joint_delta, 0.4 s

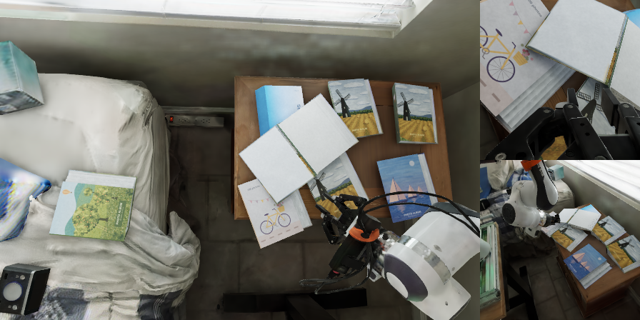R joints -7 25 2 -150 137 137 -29, 436 40 71, 60 41 -69, 78 -47 41, 31. Camera 427 323 876, 15 -9 -98, -5 -100 8

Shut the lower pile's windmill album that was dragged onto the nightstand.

R656539446553574537005501
